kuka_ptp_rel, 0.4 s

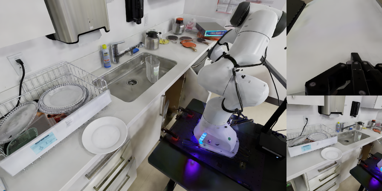R joints -94 41 16 -117 29 151 -127, 181 -534 -69, 38 12 -92, -31 95 -1, 0. Camera -15 604 686, 45 -62 -64, -81 -59 0

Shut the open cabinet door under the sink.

PTP_REL {A1 -4.25, A2 4.17, A3 5.88, A4 0.91, A5 5.80, A6 -2.23, A7 -3.35}
GRIP(0.0)
